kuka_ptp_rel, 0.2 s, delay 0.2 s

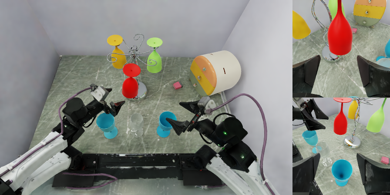R joints 38 15 34 -20 -11 0, 149 -146 298, 65 76 0, 76 -65 1, 86. L joints -31 45 22 21 12 4, 257 108 234, 72 -69 -3, -69 -72 -6, 86. Camera -124 -4 854, 52 -4 -86, -1 -100 4

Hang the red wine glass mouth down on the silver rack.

R: GRIP(86.9)
L: PTP_REL {A1 0.17, A2 -0.51, A3 -0.01, A4 -0.44, A5 0.20, A6 0.19}
L: GRIP(87.0)
